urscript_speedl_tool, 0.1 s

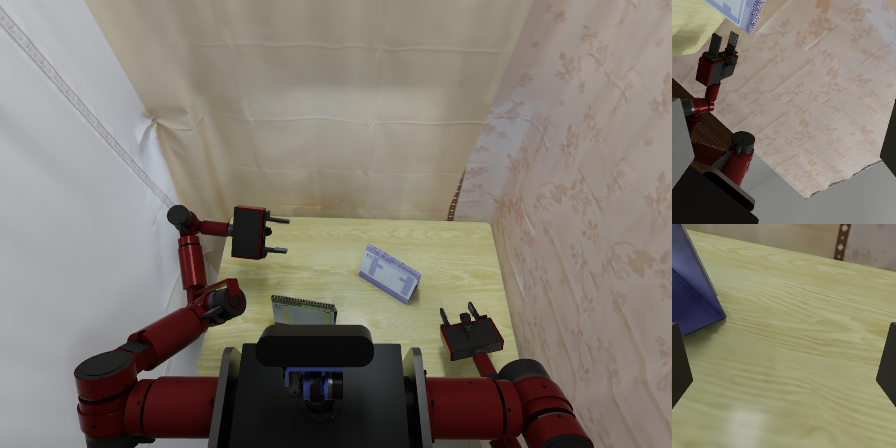R 354 1128 403, -13 36 92, 98 -11 18, 78. L -167 957 572, 99 6 -10, 11 -67 73, 77. Camera 1229, -1 84 54, 100 1 0

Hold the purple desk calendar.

speedl(in_tool([0.008, -0.177, 0.096, 0.67, -0.03, 0.44]), a=5) # right
rq_move(1) # right
speedl(in_tool([0.000, 0.000, 0.000, 0.00, 0.00, 0.00]), a=5) # left
rq_move(0) # left
